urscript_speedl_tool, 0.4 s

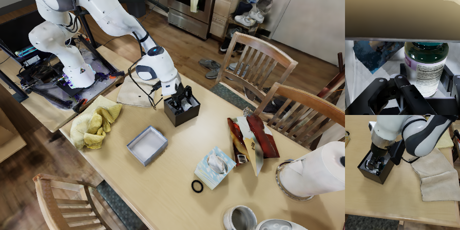R 70 762 560, 41 90 -15, 73 -23 64, 50. Camera 836, 0 83 55, 100 0 0

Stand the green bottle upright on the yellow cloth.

speedl(in_tool([-0.042, 0.021, -0.130, 0.05, 0.05, -0.09]), a=5)
rq_move(227)
